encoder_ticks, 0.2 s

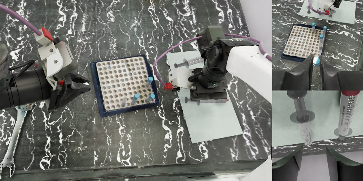R joints 10 104 69 -52 11 -84, 333 -316 59, 8 -18 -98, 100 6 7, 45. L joints -32 59 41 -1 31 10, 243 57 231, 42 -86 -28, -90 -44 -1, 14. Camera 23 15 703, 41 -13 -90, 1 -99 14
2161,3232,2832,1451,2172,1097,45,1682,2722,2515,2042,2397,2163,14

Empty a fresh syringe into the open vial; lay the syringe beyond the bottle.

2157,3232,2834,1411,2163,1093,44,1682,2722,2515,2042,2397,2163,0
